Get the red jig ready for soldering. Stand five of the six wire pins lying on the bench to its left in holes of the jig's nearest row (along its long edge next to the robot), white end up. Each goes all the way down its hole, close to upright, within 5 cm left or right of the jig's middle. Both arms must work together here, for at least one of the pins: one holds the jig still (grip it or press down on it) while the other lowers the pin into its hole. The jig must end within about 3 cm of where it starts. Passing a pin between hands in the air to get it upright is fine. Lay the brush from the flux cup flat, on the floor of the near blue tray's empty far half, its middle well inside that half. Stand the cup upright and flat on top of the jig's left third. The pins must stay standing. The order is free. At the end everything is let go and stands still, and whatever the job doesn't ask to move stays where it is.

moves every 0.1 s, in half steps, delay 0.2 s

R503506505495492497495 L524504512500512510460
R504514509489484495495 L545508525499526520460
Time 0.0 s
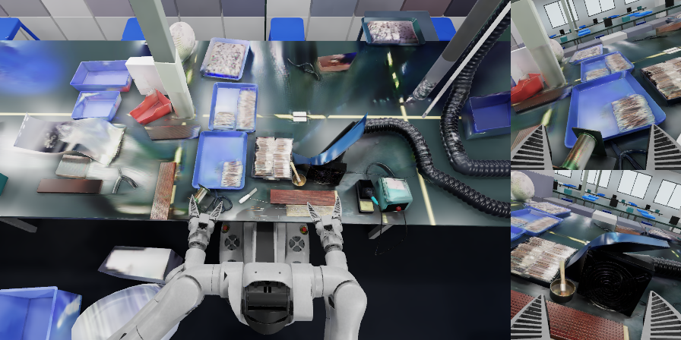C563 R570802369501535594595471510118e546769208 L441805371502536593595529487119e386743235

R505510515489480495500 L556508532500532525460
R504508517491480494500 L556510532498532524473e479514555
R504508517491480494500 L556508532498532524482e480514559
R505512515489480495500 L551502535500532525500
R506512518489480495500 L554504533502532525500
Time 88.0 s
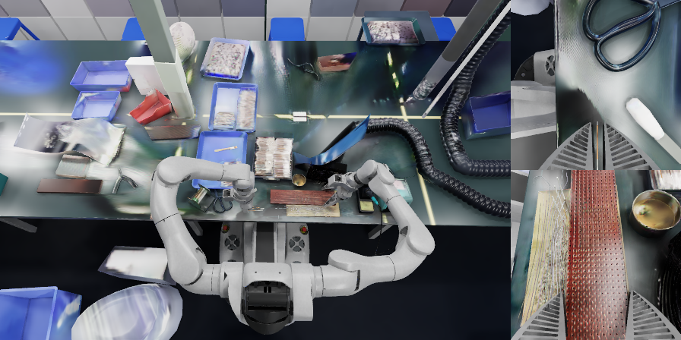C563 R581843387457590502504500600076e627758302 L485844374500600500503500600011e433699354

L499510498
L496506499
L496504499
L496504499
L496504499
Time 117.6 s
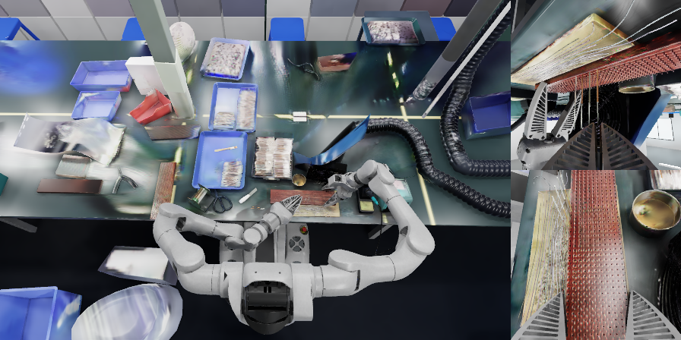C563 R581843387457590502504500600076e627758302 L548822381568531566430499572008e417760345

hold
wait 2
L494494492
L487490487
L483486484
L481486485
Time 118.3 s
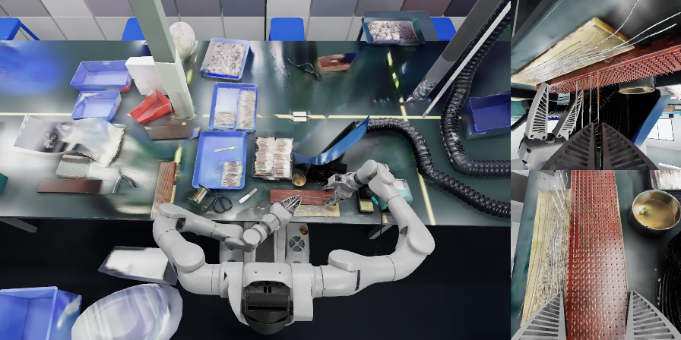C563 R581843387457590502504500600076e627758302 L547822379568531566431500572006e415759345

L469494493497508514506
L457502500492516527506e444422495
L448498510493518531500e440404492
L446496512493518531500
L448496512493520531500
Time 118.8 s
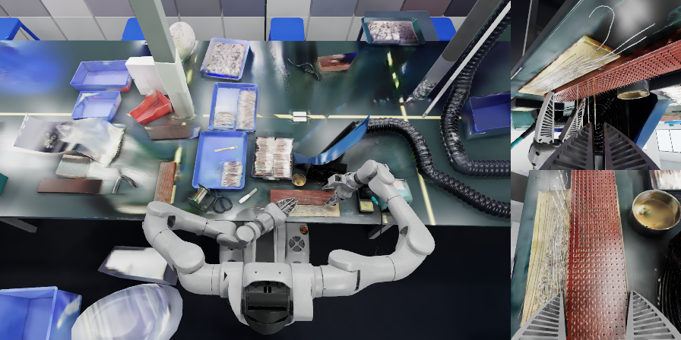C563 R581843387457590502504500600076e627758302 L539822376569545557438495578011e407747344

L450494513495520532500
L449492515495518532500
L450494513495520532500
L450494511495520532500e494432492
L447498514493520531500e501440496
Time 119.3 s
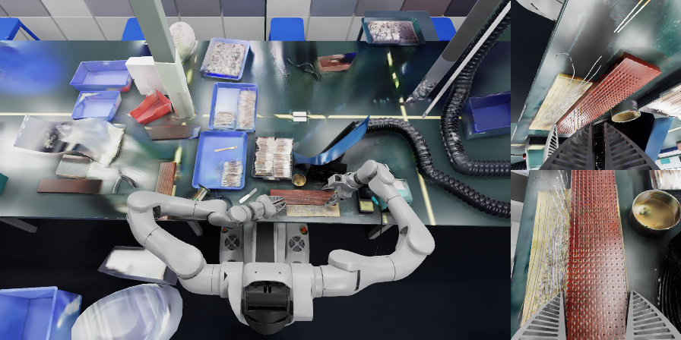C563 R581843387457590502504500600076e627758302 L527823377562567540456487589011e400726342

L445508508491520531500
L446506512493518531500
L449506509493520531500
L449508507493520531500
L448512510493520531500
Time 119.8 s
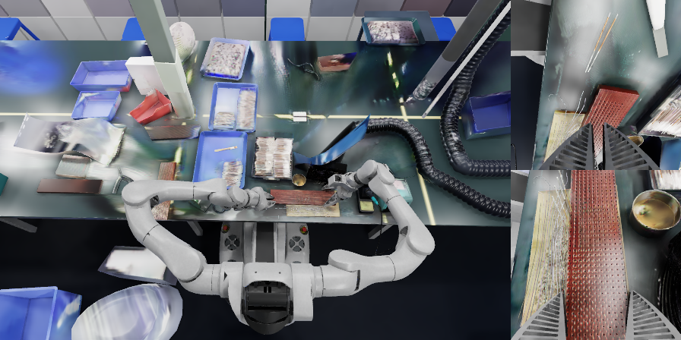C563 R581843387457590502504500600076e627758302 L514825378548585523477486596011e404711343

L448514510493522531500
L446518510492520533500
L445522508492520533500
L447522506493520531500e558482524
L447522506493520531500e562484523
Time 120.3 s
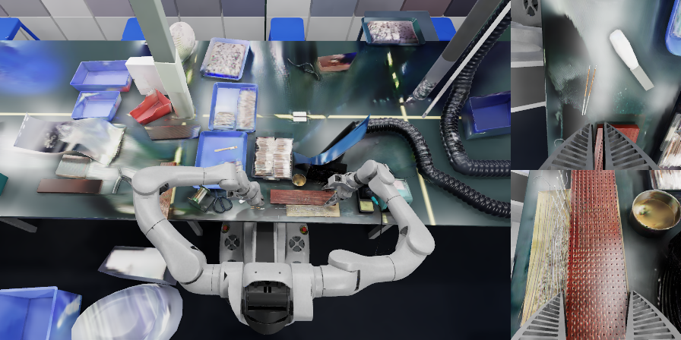C563 R581843387457590502504500600076e627758302 L501830379525596509498491600011e416702349

L446526504490520533500
L454522506491518529500
L474510506496512518500
L489514504500508510500
L491520502501504506500
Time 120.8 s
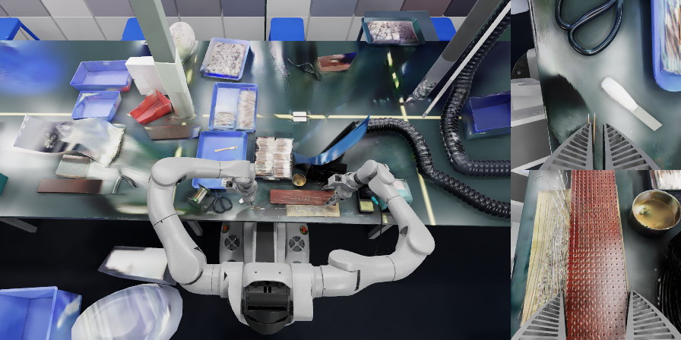C563 R581843387457590502504500600076e627758302 L489836380502600500515500599011e429699353

L490522500
L494514501500502502500
L498512500
L500512498
L500514500
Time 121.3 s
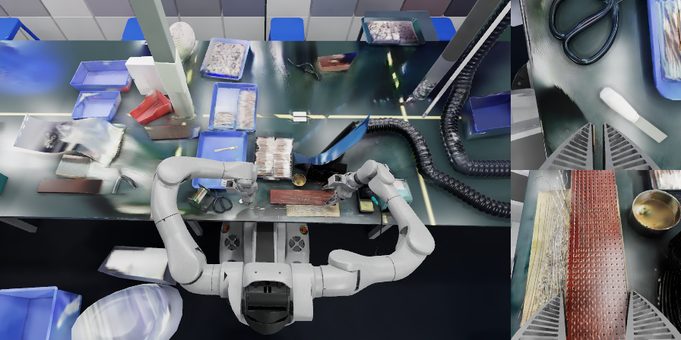C563 R581843387457590502504500600076e627758302 L488840380499600500517501599011e433700355

L500512502
L500512500
L500512500
L498512501
L500506502
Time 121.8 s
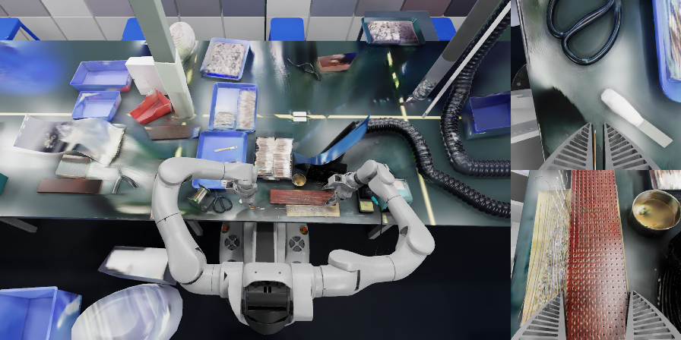C563 R581843387457590502504500600076e627758302 L487843380499600499517501599011e433702355

hold
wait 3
L502504500
L502508500
L502506500
L500506500
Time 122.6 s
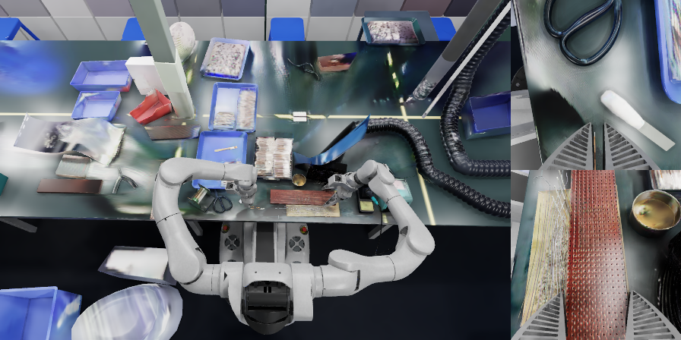C563 R581843387457590502504500600076e627758302 L487844380499600500517501599011e433703356

L500506500
L500506500
L500504500
L500504500
hold
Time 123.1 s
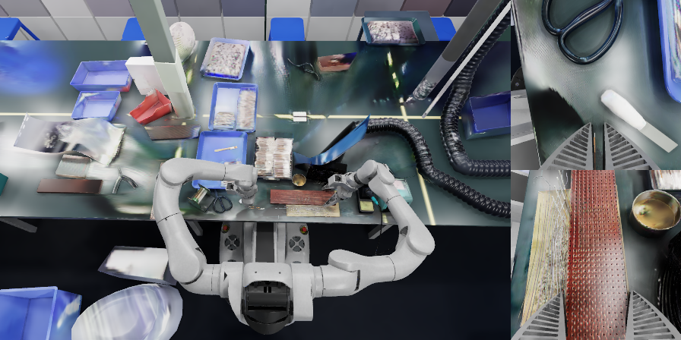C563 R581843387457590502504500600076e627758302 L488846380499600500517501599011e434704356

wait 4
L504502499
L509502498
L515502495
L520502494
L520502494
L500500500500500500500
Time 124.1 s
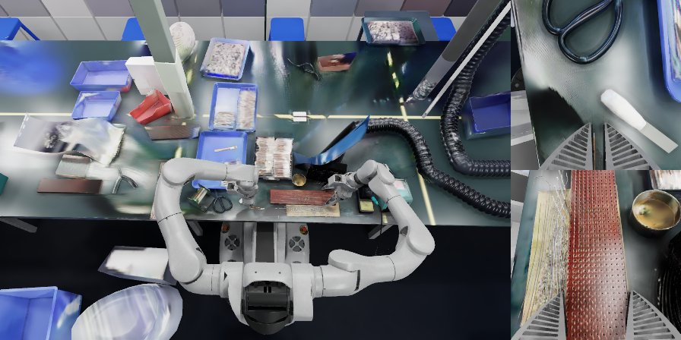C563 R581843387457590502504500600076e627758302 L488846380498600500516500599012e435704356

L500500500
L493502503
L492502500
L492500500
L494500501
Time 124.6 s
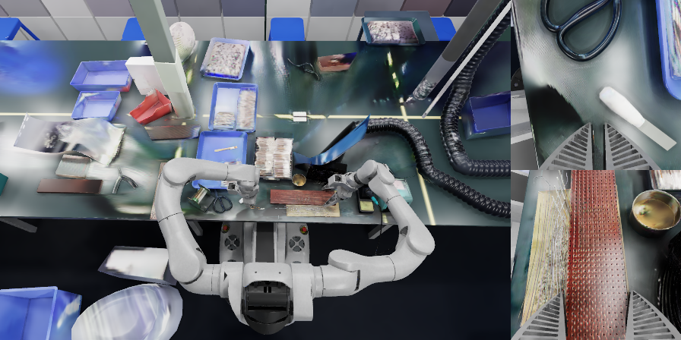C563 R581843387457590502504500600076e627758302 L488846381498600500516500599012e435705356

L494500499
L494500499
L503500495500500500495
L511502490499500498495
L515502489499500498495
L517500488
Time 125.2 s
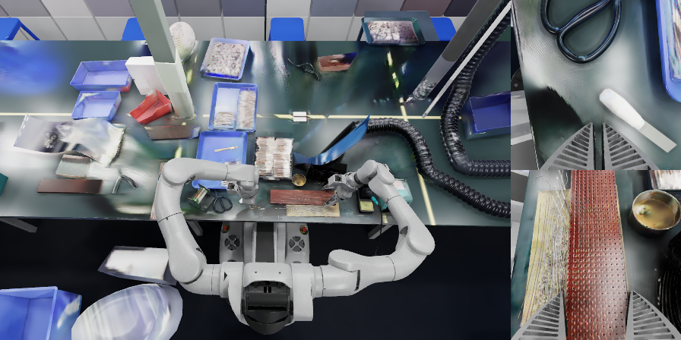C563 R581843387457590502504500600076e627758302 L488846381498600500516500599004e435705356

L519500488
L522496485
L518498486
L511500488499502498500
L508500492e511490498
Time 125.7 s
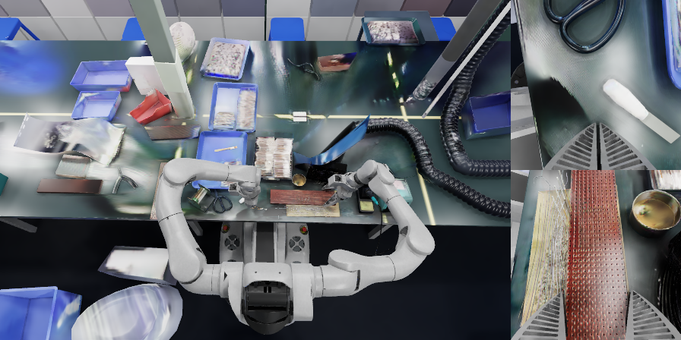C563 R581843387457590502504500600076e627758302 L491846379499600500517500599000e436705357

L507500496e511488498
L506498499
L504498499
L503498497
L503500497
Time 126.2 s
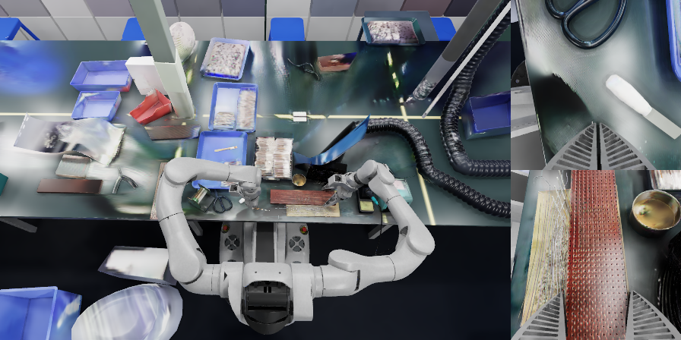C563 R581843387457590502504500600076e627758302 L492846378500600500518500598000e437704356

hold
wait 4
L500490500
L500482500
L500470500
L500460500
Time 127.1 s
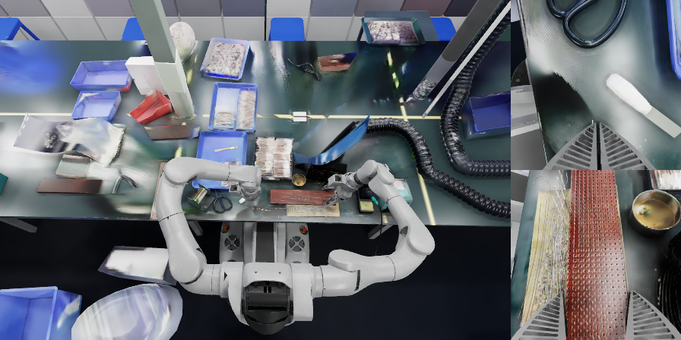C563 R581843387457590502504500600076e627758302 L492844378500600499517501598000e437703356

L498472501
L498490501
hold
hold
hold
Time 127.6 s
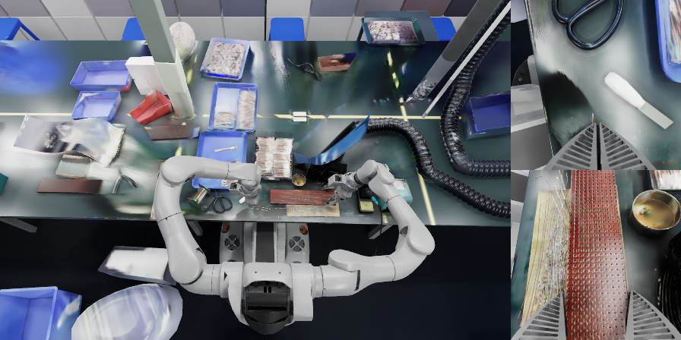C563 R581843387457590502504500600076e627758302 L492840378500600500517500598000e436700355

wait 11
L507492506500496500500
L516484512500492500500
L522488522500490502500
L526496522500490502500
L526502520500492500500
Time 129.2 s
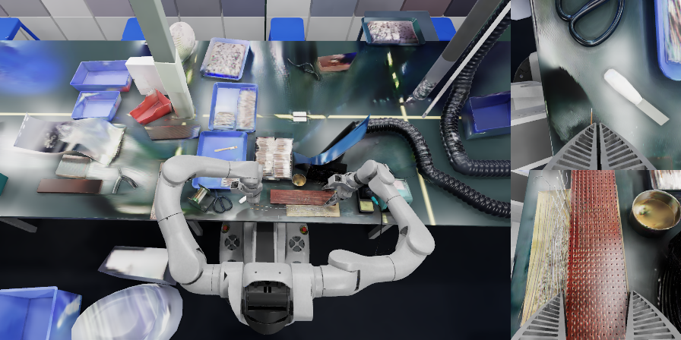C563 R581843387457590502504500600076e627758302 L495837380500600499513501599000e438699355

L523504518502494500500
L519502517502494500500e533492499
L512502511e528486496
L512500517
L511504513502498500500
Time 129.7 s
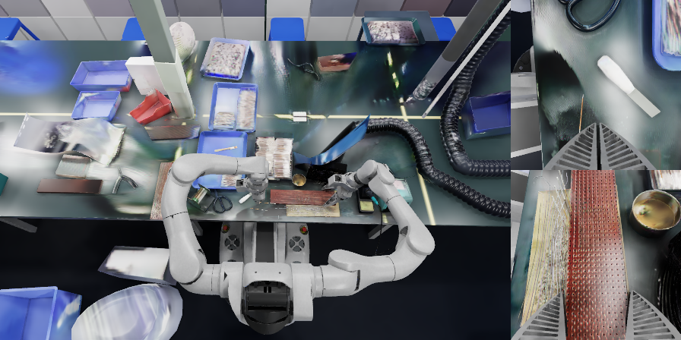C563 R581843387457590502504500600076e627758302 L499838382500600498507502600000e444700356

L510506511
L506506508
L503506507
L501510504
L501510504
